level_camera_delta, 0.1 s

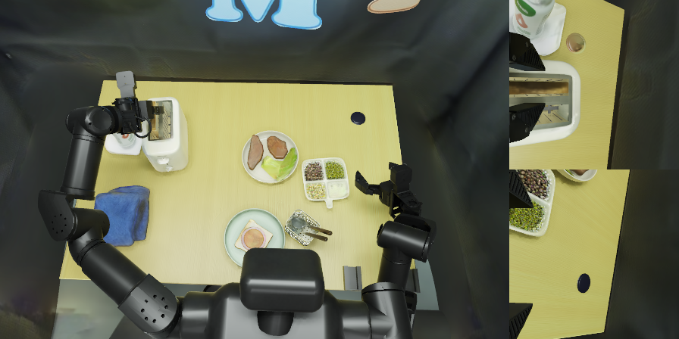R 375 1124 455, -21 58 79, 96 -1 26, 108. L -362 1052 632, -5 86 50, 99 0 10, 41. Camera 1256, -1 93 37, 100 1 0

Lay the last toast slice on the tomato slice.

L500515503499499500499
